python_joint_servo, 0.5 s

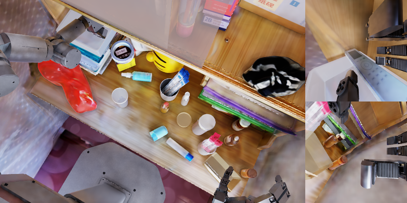R joints -113 89 -140 86 40 114 132, 367 -420 214, 92 2 -38, -14 94 -30, 124, tips -60 -28 152, -103 -170 146, -78 -190 142, -6 -90 64. L joints -21 111 -100 76 -22 -41 77, 672 367 192, 3 74 -68, 99 6 10, 69, tips -58 73 136, -70 148 128, -49 176 130, -11 105 33. Camera 247 -128 1093, 23 12 -97, 47 -88 0
right.servo_j([-1.964, 1.550, -2.448, 1.504, 0.702, 1.996, 2.300])
right.gripper.move(0.124)
right.move_thumb(-0.060, -0.028, 0.152)
right.move_index(-0.103, -0.170, 0.146)
right.move_middle(-0.078, -0.190, 0.142)
right.move_ring(-0.006, -0.090, 0.064)
left.servo_j([-0.374, 1.937, -1.746, 1.325, -0.388, -0.724, 1.340])
left.gripper.move(0.069)
left.move_thumb(-0.058, 0.073, 0.136)
left.move_index(-0.070, 0.148, 0.128)
left.move_middle(-0.049, 0.176, 0.130)
left.move_ring(-0.011, 0.105, 0.033)

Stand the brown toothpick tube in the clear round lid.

right.servo_j([-1.965, 1.552, -2.447, 1.496, 0.703, 2.002, 2.307])
right.move_middle(-0.079, -0.190, 0.142)
left.servo_j([-0.481, 1.993, -1.767, 1.603, -0.111, -0.965, 1.350])
left.gripper.move(0.072)
left.move_thumb(-0.058, 0.073, 0.135)
left.move_middle(-0.049, 0.175, 0.130)
left.move_ring(-0.011, 0.105, 0.032)
